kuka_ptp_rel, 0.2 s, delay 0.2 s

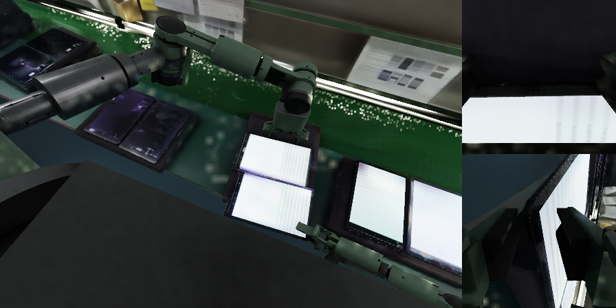R joints 108 -50 -161 -111 165 -4 138, 301 -116 35, 21 89 -41, 9 40 91, 28. L joints 10 92 2 -66 -75 72 -90, 591 27 38, 14 -1 -99, 9 -100 2, 75. Torso joints 597. Base. Head 23 60. Camera 100 25 710, 46 20 -86, 38 -92 -1

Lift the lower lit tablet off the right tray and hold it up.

R: PTP_REL {A1 -11.54, A2 -4.60, A3 14.49, A4 9.10, A5 -11.17, A6 16.95, A7 3.72}
R: GRIP(29.0)
